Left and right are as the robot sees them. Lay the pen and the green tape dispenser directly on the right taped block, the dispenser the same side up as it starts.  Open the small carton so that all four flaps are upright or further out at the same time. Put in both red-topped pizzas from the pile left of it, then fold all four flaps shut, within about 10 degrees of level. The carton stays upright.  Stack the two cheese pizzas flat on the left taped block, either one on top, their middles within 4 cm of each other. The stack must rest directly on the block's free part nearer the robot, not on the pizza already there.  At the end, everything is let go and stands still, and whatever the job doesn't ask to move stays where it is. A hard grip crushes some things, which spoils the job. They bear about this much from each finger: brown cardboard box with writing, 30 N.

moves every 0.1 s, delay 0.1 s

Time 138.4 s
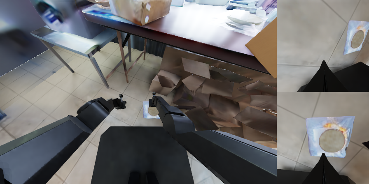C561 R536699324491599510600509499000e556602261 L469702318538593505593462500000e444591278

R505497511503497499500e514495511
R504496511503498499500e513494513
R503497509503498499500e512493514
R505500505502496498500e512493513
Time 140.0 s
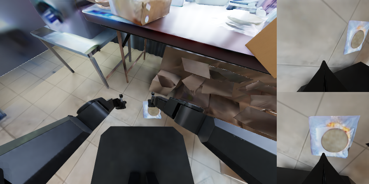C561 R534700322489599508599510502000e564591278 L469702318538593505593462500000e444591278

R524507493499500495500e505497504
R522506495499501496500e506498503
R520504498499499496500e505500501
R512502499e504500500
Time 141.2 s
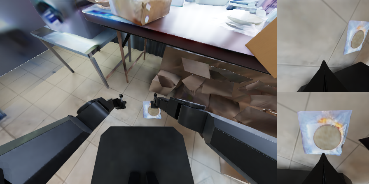C561 R542702320495600505600505501000e565590280 L469702318538593505593462500000e444591278

R497501499
R497501500
R497501499
R497501500
R498501500
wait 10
L498500503e498501500
L493496511502500501500e492500500
L488492518504499502500e485498499
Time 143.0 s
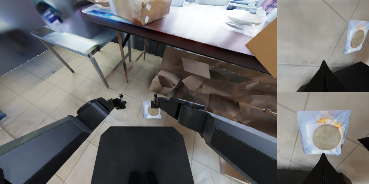C561 R542702320495600505600505500000e565590280 L469702318536593504593464498000e443590278

L493487520504497499500e481496499
L489494497502510503500e478496498
L492502481497506502500e483499495
L498503480497504500500e487501493
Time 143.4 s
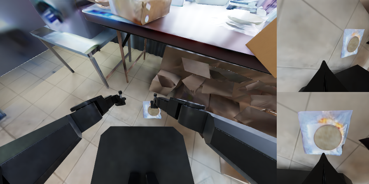C561 R541702320494600505600506501000e565590280 L468696326538592509592462501000e438588279

R503501499 L500506482497504500500e495503493
R503502499 L498508484498502500500
R502502499 L495509487
R502502499 L495508487
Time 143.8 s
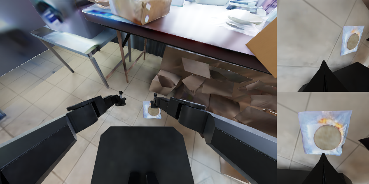C561 R541701320495600505600505501000e566590280 L469696324538592507592462498000e436588278

R501502499 L495508488
R501502499 L495507488
R501502499 L495506490
R500502499 L495503496
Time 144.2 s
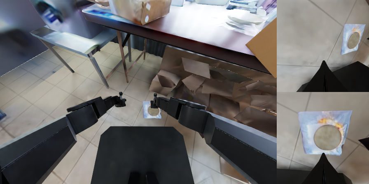C561 R541701320495600505600505501000e566590280 L469697321539592505592461499000e435589277

L496502500
L497501501
R500502499
R500502499
L498501501
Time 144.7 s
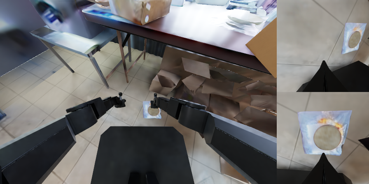C561 R542702320495600505600505501000e566590280 L468697321538592505592462499000e435589277

hold
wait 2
R499499500 L496500511
R499508500 L496509511
R496502500e508507499 L492504521499498503500e541497525
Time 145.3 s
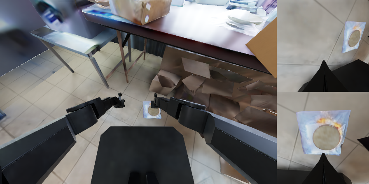C561 R542702320496600505600504500000e566590280 L462699320536593504593463501000e437589278

R497505500e508510499 L509501520e536500521
R497508501 L508506517501500503500
R498510500 L507508505
R499510500 L505510502
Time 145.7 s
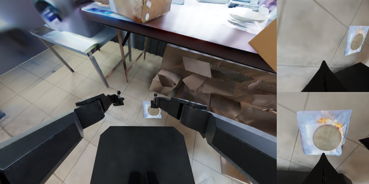C560 R540701321495600505600505500000e565590281 L461698326537593505593463500000e442587284

R499509500 L507509502
R498500500501500500500 L503501512
R498501500 L503501512
R495505500501498502500 L505501514
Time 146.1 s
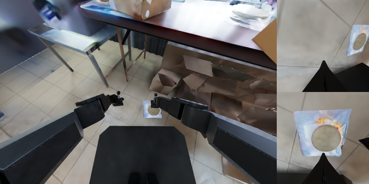C559 R543697324496600506600504499000e570589283 L463696328536593503593464501000e445585286

R496510498 L507503511
R497511498 L508507507
R495501498 L503498516
R496502498 L503500515
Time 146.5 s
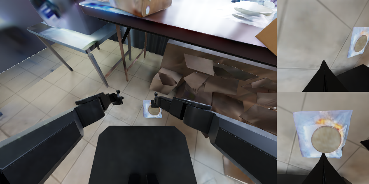C560 R543700320498600505600502498000e572592280 L462697327536593503593464500000e444587285

R494505499501498503500 L503502513
R498510499 L504508505
R499511498 L504511500
R499511498 L504511500
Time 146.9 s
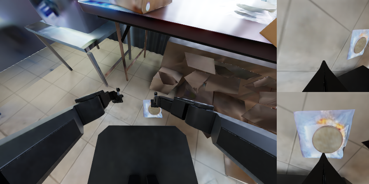C560 R540695322496600506600504500000e572588281 L460692332536593505593464500000e443582287

R499502498 L500502510
R498502498 L500502510
R497505499 L500503511
R497510498 L500507506
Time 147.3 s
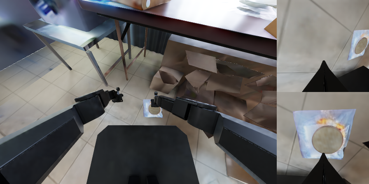C560 R537697316496600506600504498000e571592274 L458694330537593503593463497000e440586284

R498510498 L500510501
R499510498 L500509501
R499500498 L496500511
R499500498 L496500511
